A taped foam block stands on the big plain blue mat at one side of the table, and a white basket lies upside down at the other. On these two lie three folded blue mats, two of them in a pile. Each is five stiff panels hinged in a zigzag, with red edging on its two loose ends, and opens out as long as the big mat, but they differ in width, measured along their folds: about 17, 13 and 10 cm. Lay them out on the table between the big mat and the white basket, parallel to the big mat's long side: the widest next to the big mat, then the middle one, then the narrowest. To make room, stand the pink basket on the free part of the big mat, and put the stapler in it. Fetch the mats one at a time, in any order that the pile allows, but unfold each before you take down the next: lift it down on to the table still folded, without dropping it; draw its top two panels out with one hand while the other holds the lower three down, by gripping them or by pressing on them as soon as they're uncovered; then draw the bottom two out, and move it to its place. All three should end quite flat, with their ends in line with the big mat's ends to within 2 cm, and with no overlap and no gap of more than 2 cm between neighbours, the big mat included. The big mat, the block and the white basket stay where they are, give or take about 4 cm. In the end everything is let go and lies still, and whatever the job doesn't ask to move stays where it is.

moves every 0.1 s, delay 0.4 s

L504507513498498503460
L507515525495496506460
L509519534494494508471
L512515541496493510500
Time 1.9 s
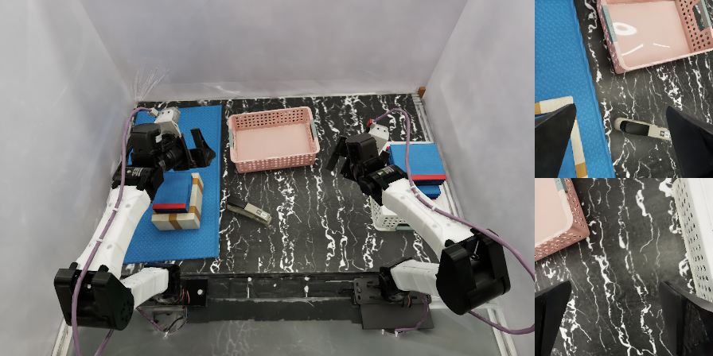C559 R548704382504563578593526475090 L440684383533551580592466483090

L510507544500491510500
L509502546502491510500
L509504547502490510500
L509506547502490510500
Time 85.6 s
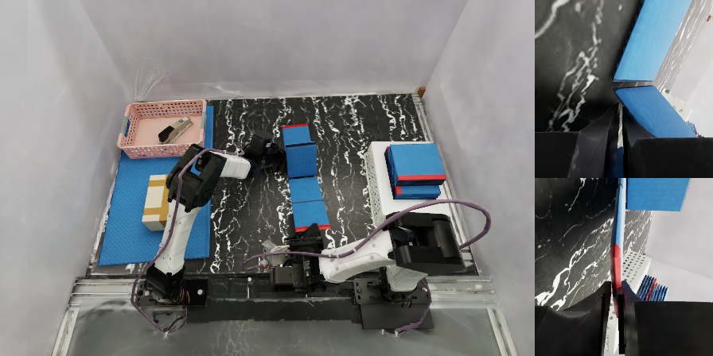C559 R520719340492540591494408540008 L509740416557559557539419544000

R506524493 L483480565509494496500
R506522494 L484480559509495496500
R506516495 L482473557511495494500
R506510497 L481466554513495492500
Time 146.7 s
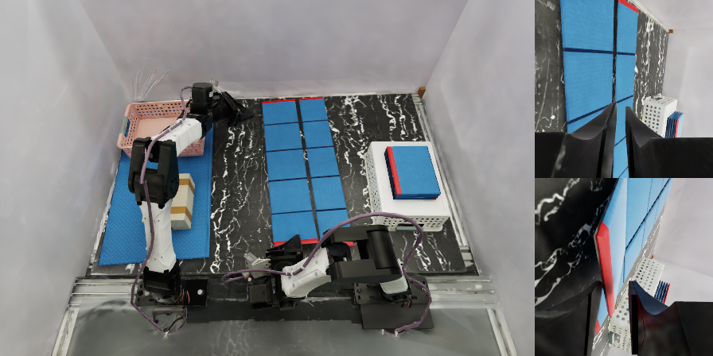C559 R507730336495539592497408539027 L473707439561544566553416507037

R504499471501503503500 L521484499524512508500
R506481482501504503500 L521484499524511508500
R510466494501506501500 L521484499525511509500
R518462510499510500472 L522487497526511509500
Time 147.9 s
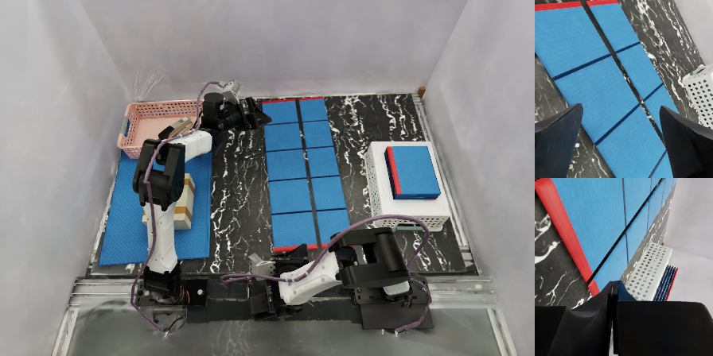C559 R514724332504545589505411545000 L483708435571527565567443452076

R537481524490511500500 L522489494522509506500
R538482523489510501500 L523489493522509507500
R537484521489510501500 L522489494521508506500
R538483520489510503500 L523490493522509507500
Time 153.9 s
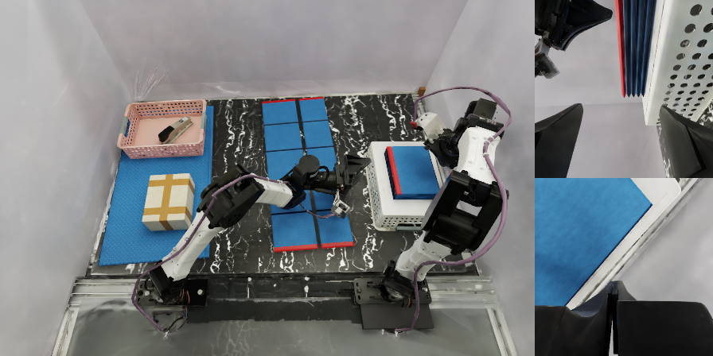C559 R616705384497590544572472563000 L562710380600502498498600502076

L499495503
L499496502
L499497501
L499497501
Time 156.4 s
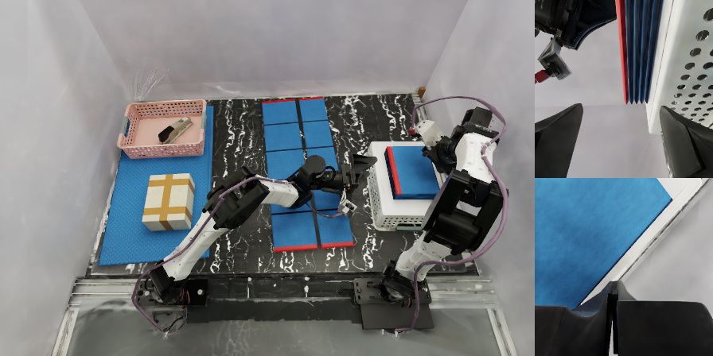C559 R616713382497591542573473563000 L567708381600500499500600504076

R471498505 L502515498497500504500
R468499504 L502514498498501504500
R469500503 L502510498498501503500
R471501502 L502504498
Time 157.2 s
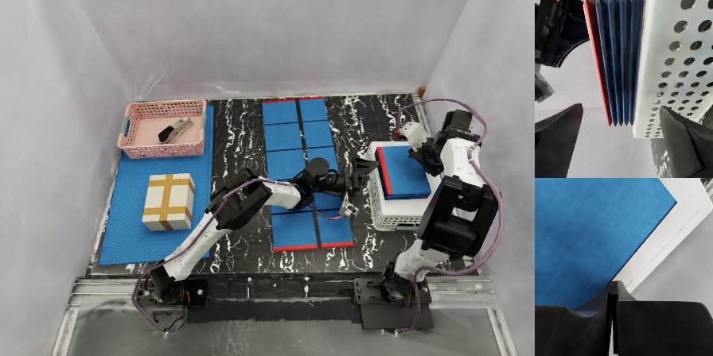C559 R606713383499590544572470562000 L568714381600505500495600500076

R484503501 L500497500
R483503500 L500497500
R481503500499498503500 L500497500
R481503500499498503500 L500497500
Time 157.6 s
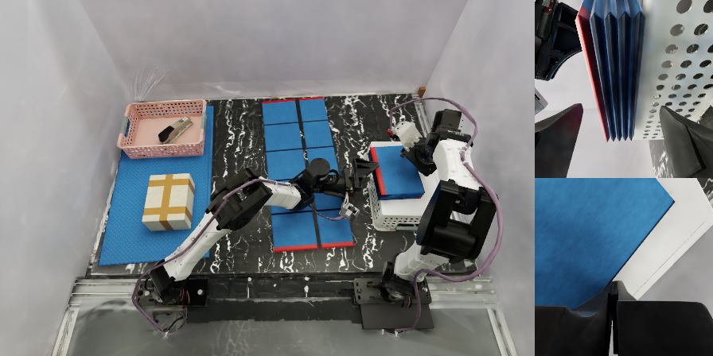C559 R602713384500590544573470562000 L568714380600505499495600500076

R484504500499498502500 L500497500
R486504500499498502500 L500497500501500499490
R488504500498498502500 L500497500501500499490
R490504500498498502500 L500497500501500499492
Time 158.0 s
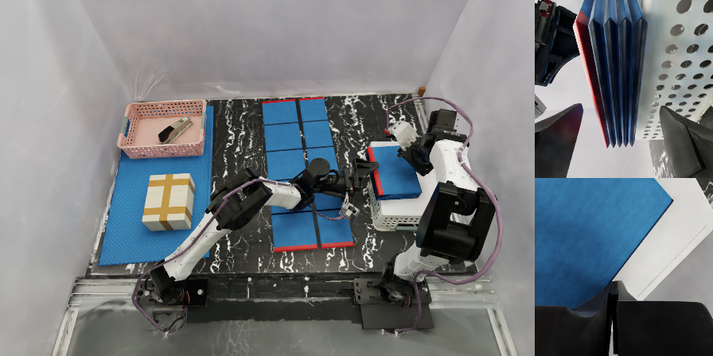C559 R600713384500589545573470561000 L568714380600505499495600500076

R490504500498498502500 L500497500
R490504500498497502500 L500497500
R491504500498498502500 L500497500
R493504499498498502500 L500497500501500499460
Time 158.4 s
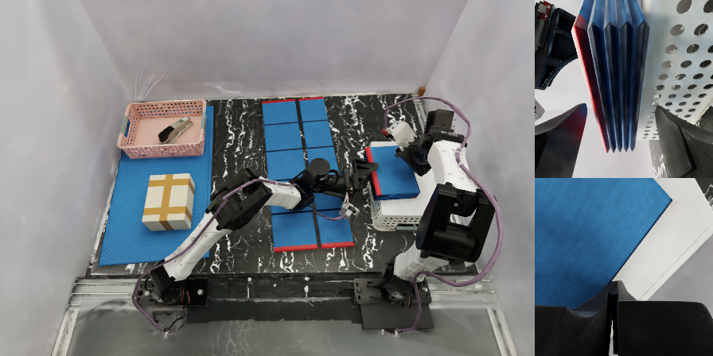C559 R599713384500589545573469561000 L568714380600505499495600500067

R495504498 L500498500501500499460
R497503498 L500498500501500499471
R497503498 L500499500500500500486
R497503498 L500499500500500500486
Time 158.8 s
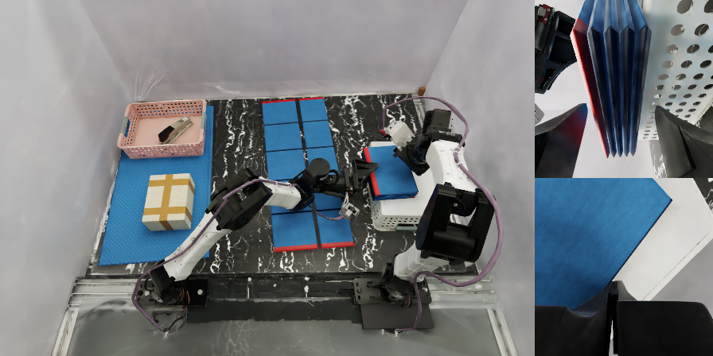C559 R597713384499589545572469562000 L568714380600505499495600500056

R497503498 L500499500500500500485
R497503498
R497503498
R497503498
R497503498
R498502499
R498502499
R498502500
R498502500
R498502500
R499487499 L500493500
R500472499 L499487500
R501458499 L500481500
R503461500 L500481500
R507447502503501498500 L493467499
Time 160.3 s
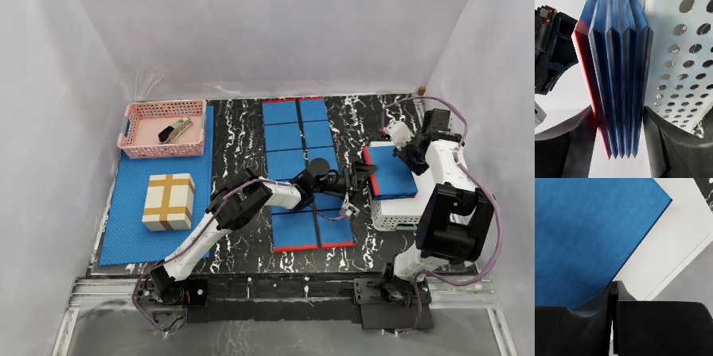C559 R597713384499590545572470562000 L568714380600505499495600500042

R509437502503501496500 L487454499
R503434497505506498500 L480455501500494500490
R496439490506510499500 L476459503500489499490
R489455480504513502500 L475466506501485498490
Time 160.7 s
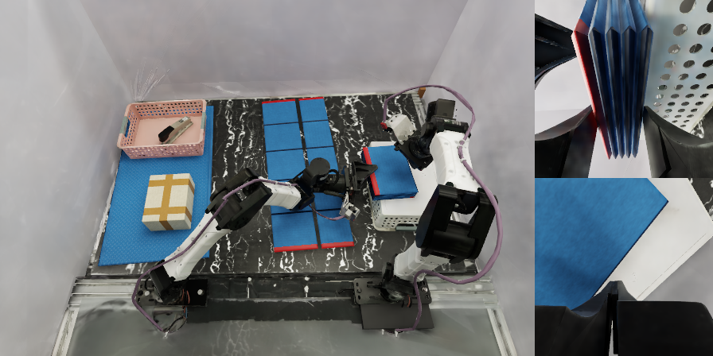C559 R595704383493591540573477565000 L568713380600505499495600500042

R478462478504516506500 L469476511499479498490
R473461482506519508500 L464480512499475498490
R481467489508517506500 L471477509500480497490
R478478497506517508500 L468468510502478495490
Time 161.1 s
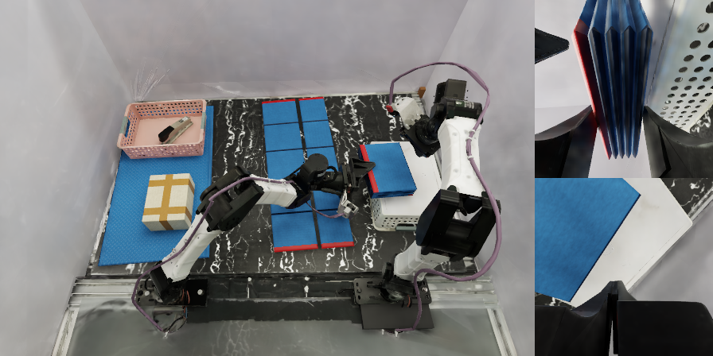C559 R592690381492591540576480562000 L563707380599509505491600497042

R476487504505519510500 L461469513501476495490
R470496512504519513500 L451473514501473496490
R466502518504519514500 L448471514501472495490
R476504520504517511500 L459470513503477494490
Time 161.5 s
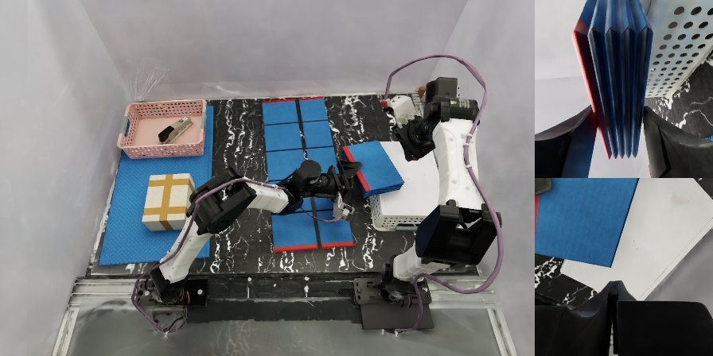C559 R582685375488591539585489552000 L555709381596515523487599491042

R478509526504516511500 L459472513503478494490
R478511531504516511500 L458474513503479494490
R478511532505515510500 L458476511503480494490
R475512535505515510500 L456475512503479494490
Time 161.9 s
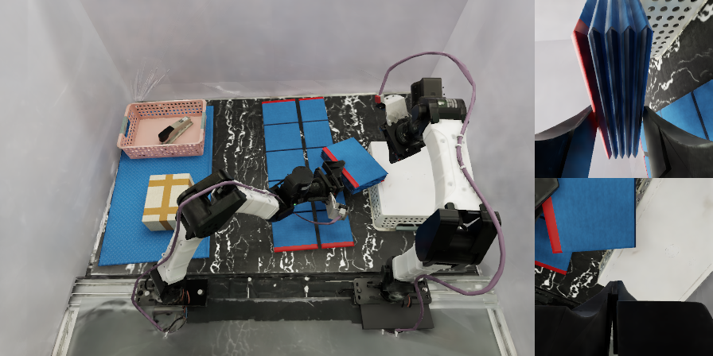C559 R570687375480591537591504541000 L541711384587521545485598485042

R473512537506515510500 L455475514503479493490
R474512539506515510500 L454476514503479493490
R472513540506515511500 L451478514503479494490
R472513541506515511500 L450480514503478494490
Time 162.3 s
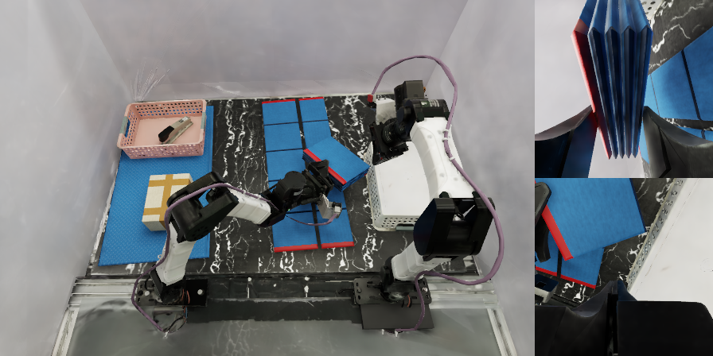C559 R561693379473590533594517529000 L530712386577524558484597480042

R471513541506515511500 L447481516503478495490
R470512542506515511500 L445484517503477495490
R469512543507515512500 L443486517503477495490
R469511543507515512500 L443488515503477496490
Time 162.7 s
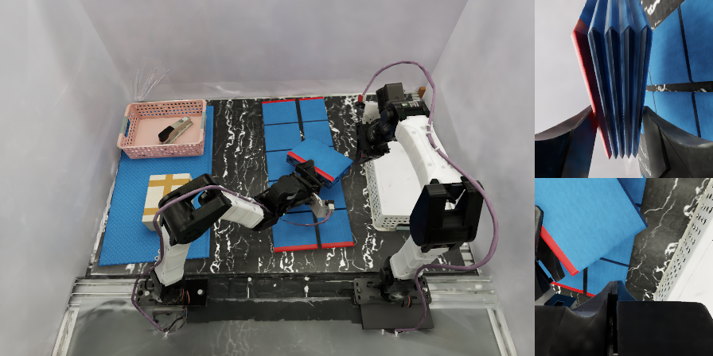C559 R550700384467589532594529517000 L519713387566527570486596477042

R468511542507515512500 L443489514503477496490
R467509543507515512500 L443489513503477496490
R466509543507515512500 L443489512503477497490
R466508543507515513500 L441491510503477497490
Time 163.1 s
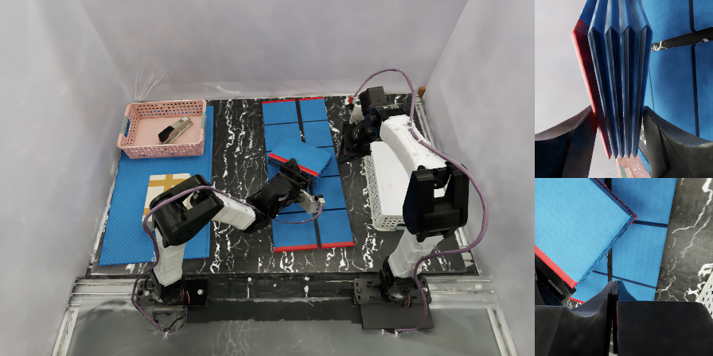C559 R540708390460586531591540505000 L505715390552529581488596473042

R465507543507515513500 L441493508503477498490
R465507542507515514500 L440496507503477499490
R465505542507515514500 L440497505503477499490
R464504542507515515500 L440497504502477500490
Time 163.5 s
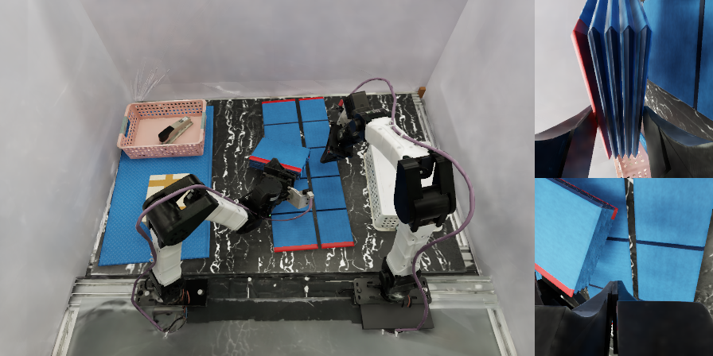C559 R528715396454583531586550493000 L491717393535530588492595470042

R464502542507515515500 L440496502503477500490
R462501542507515516500 L455501502503482499490
R463498541507514516500 L469507500503487498490
R465494540508513515500 L482510500503492498490
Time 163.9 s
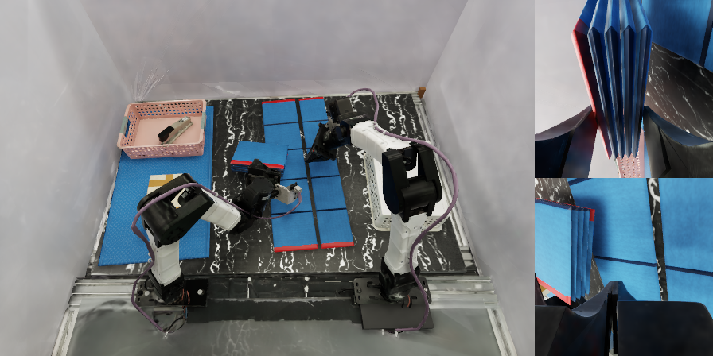C559 R517722401448579532578559480000 L477720394518533593495595468041

R475487538510511512500 L488510500503494498490
R479482538512510511500 L489508500503495499490
R481478538513509511500 L488503500503495499490
R482478537513509510500 L489499500503496499490
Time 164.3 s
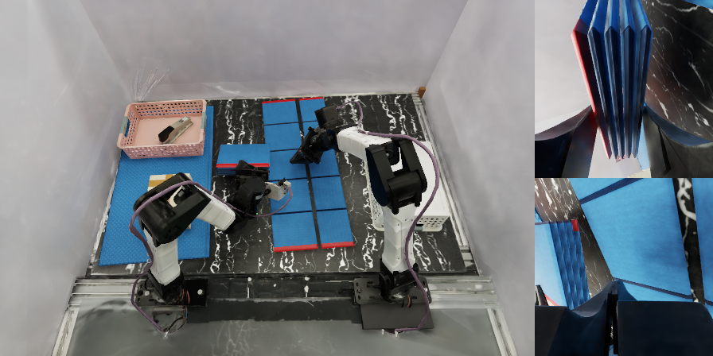C559 R505730404443575532568566468000 L468721394507532595499595468041

R483479535513508509500 L489499500503496499490
R485477534513507508500 L489500499502496500490
R487475534514506508500 L489500499502496500490
R488475534514506507500 L490501500502496500490
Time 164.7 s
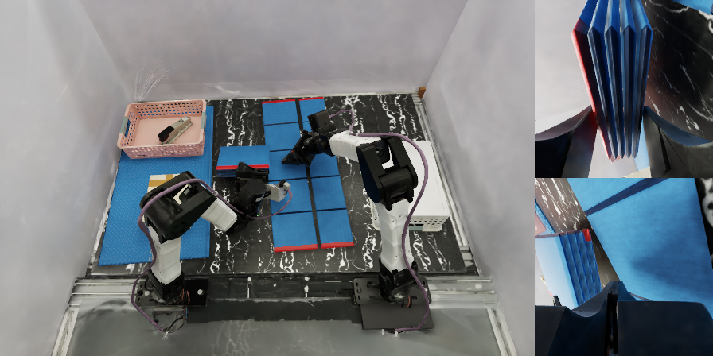C559 R500732407439572534561569462000 L468724395506531595499595469041

R489475533514506507500 L492500501501497500490
R488476532513506507500 L495500501
R491475531514505506500
R493474530514504505500
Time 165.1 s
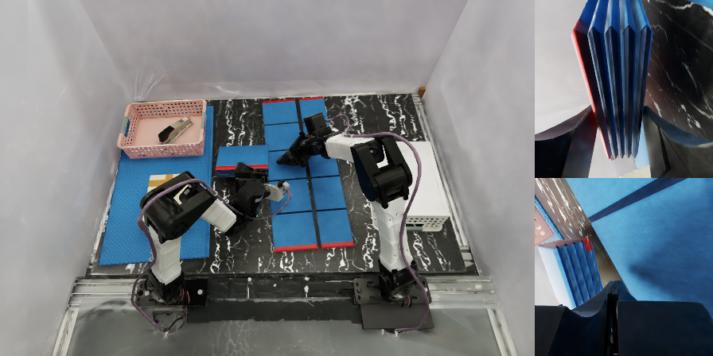C559 R496734408437570535556571458000 L467723394505530595500595470041

R496473529515504504500
R497473529515504503500
R497473529515504503500
R498474528515504502500
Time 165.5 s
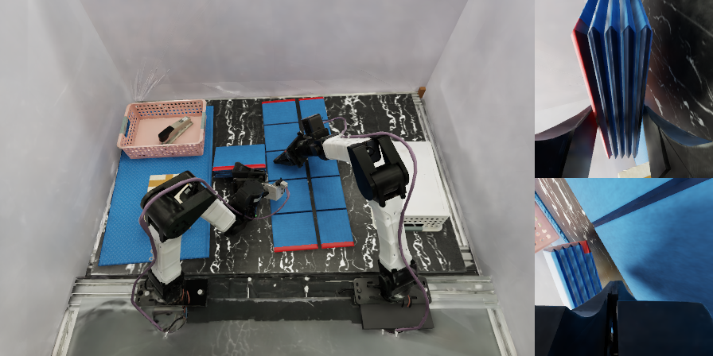C559 R494735409436568535553572456000 L465724395503530596501596470041

R498476526514503502500
R500480522512503501500
R501486516509503501500
R502490510506502500500
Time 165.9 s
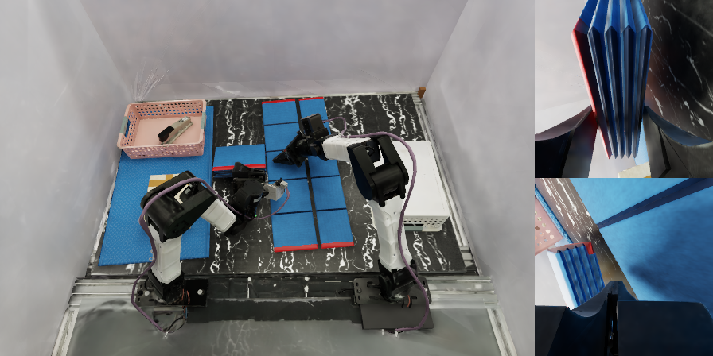C559 R493733411435566537552574458000 L465724395503530596501596470041

R503493505503501500500
R503495502
R502496500
R500496499
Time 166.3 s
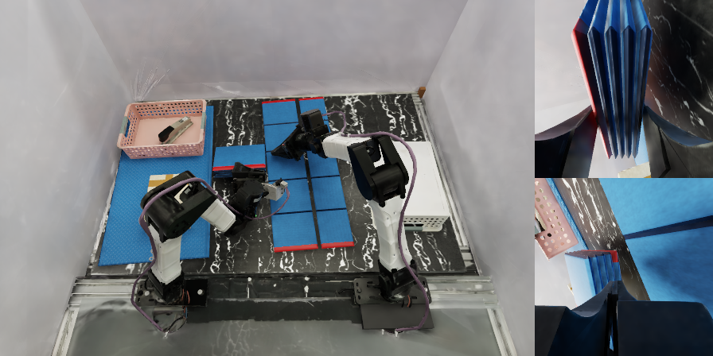C559 R492729415435562544550579464000 L465724394503530596501596470041

R500496498
R500496499
R500496499
R500497499
R500497499
hold
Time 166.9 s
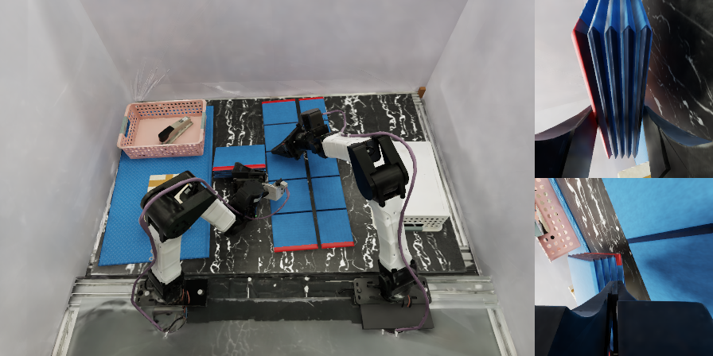C559 R492729416435562545550579464000 L465724394503530595500595470041

hold
hold
R500502499
R500502499
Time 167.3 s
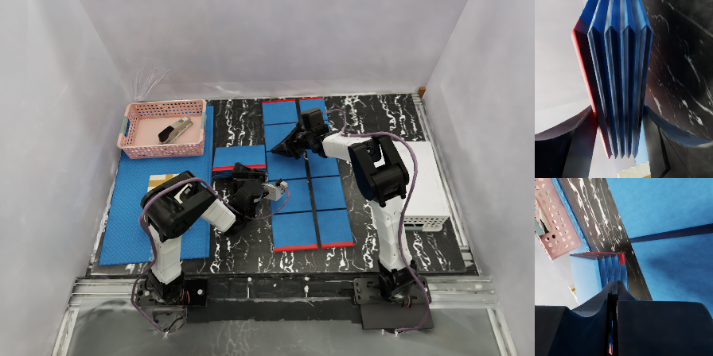C559 R492728416435561545550579465000 L465724394503530595500595470041

hold
hold
L498505500
L495511500
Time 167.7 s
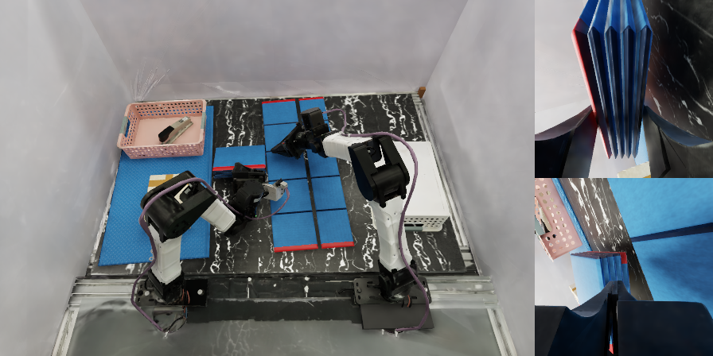C559 R492728416435561545550579465000 L465724394503530595500595470041

L495514499
L495517500
L496520501
L496520501
L496518501500499501526
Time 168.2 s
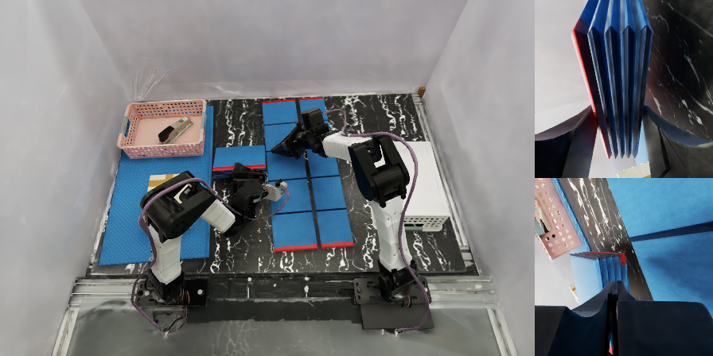C559 R492728416435562545550579465000 L465724394504530595501596470041

L497516501500499501526
L497511501494499502523
L497510500486500505500
L497509500486500505500
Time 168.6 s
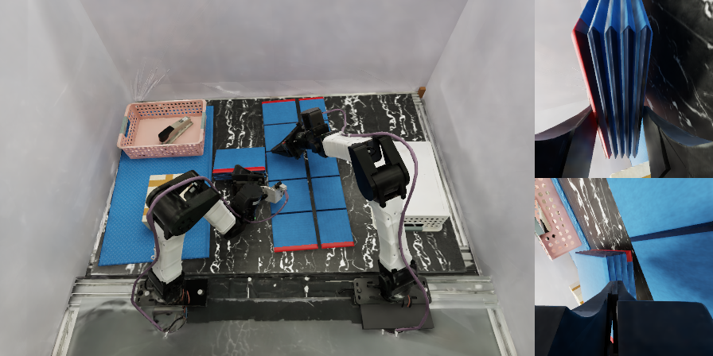C559 R492728416435562545550579465000 L465727394504529596501596471043

L498505502490500503500
L498508501494499503500
L498515500494500503500
L498513500495500503500
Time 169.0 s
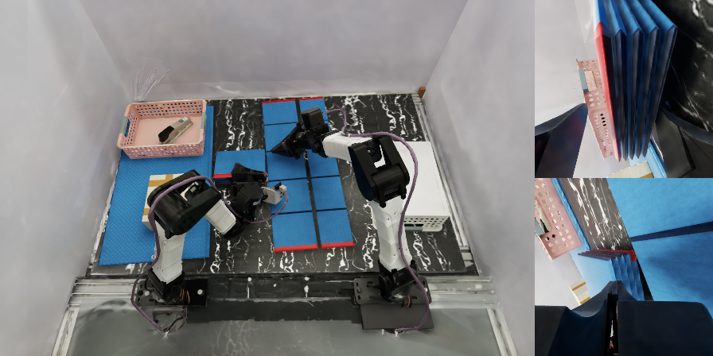C559 R492728416435562545550579465000 L464727394504534594500594466066

L499512501496500502500
L499510501497499502500
L499508501
L499507501
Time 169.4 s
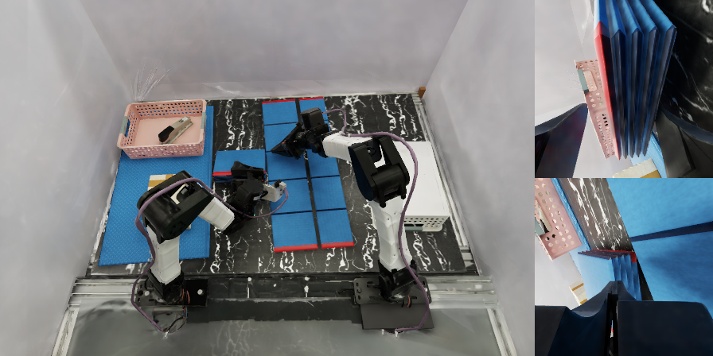C559 R492728416435562545550579465000 L464727394504537593500593463066

L498505500
L499502500
hold
hold
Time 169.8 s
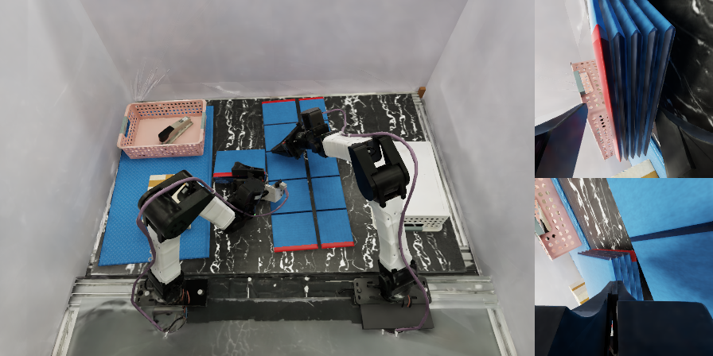C559 R492728416435562545550579465000 L464729394503539592499592461066

hold
L500498494
L500497489
L501496483
L499495478
L500488472
L499479470
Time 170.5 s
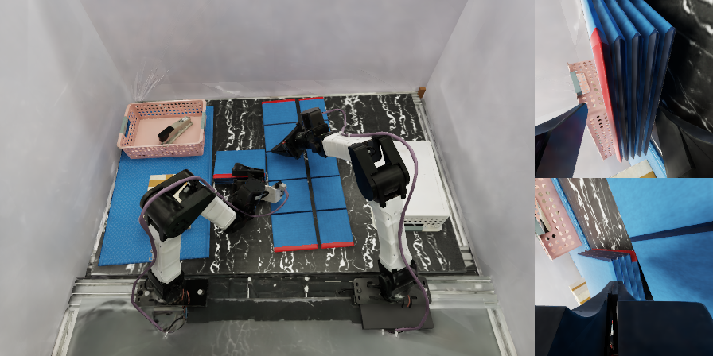C559 R492728416435562545550579465000 L464730394502540592499592460066

L499471470
L498470470
L505489478499499501462
L509508486497498503462
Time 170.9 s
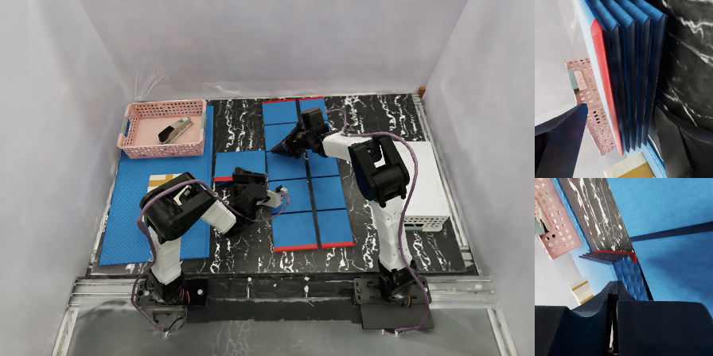C559 R492728416435562545550579465000 L465729389502541591498591459066

L512520493497498504472
L510517497498498503500
L510512498
L509507498
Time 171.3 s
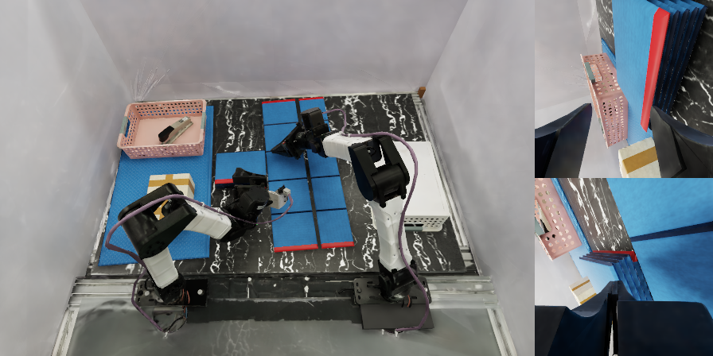C559 R492728416435562545550579465000 L468721384504537593501593463030

L511506499
L511507498
L510506498
L510505499
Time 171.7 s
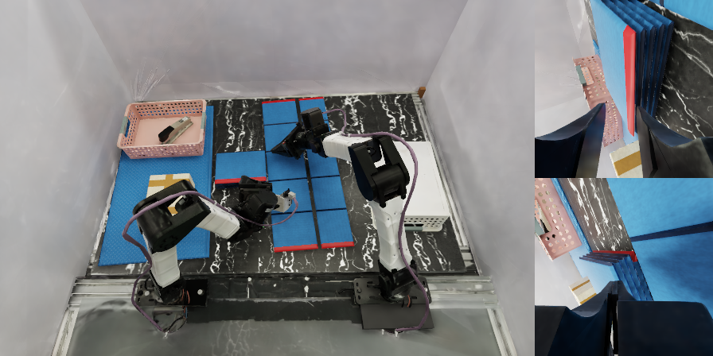C559 R492728416435562545550579465000 L471725384501539592500592461029

L510504499
L510504498501499499500
L508503497
L506501497
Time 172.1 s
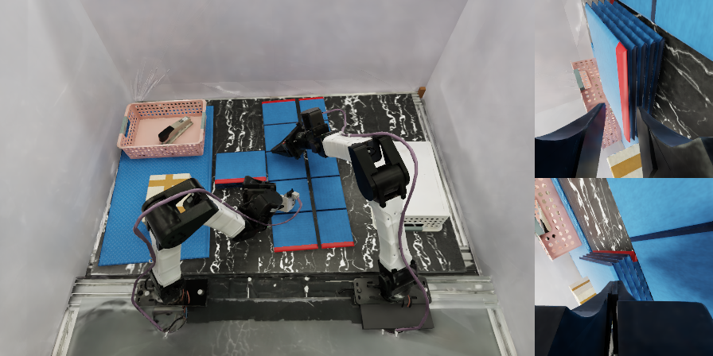C559 R492728416435562545550579465000 L473728385501540592499592460029

L503500496
L502500496
L502500496
L502500496
